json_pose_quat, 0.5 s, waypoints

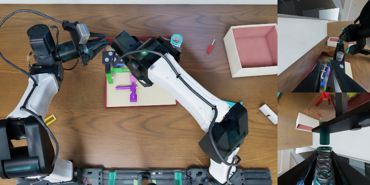R 393 -88 260, 64 -59 -49, 68 73 0, 32. L 417 133 261, 42 -90 -10, -91 -42 1, 21. Camera 24 27 900, 32 0 -95, 0 -100 0
{"right": {"position": [0.393, -0.088, 0.260], "rotation": [0.471, 0.317, 0.802, -0.184], "gripper": 0.032}, "left": {"position": [0.417, 0.133, 0.261], "rotation": [0.362, 0.628, -0.396, 0.563], "gripper": 0.021}}

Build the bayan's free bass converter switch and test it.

{"right": {"position": [0.392, -0.089, 0.253], "rotation": [0.469, 0.318, 0.803, -0.184], "gripper": 0.000}, "left": {"gripper": 0.022}}
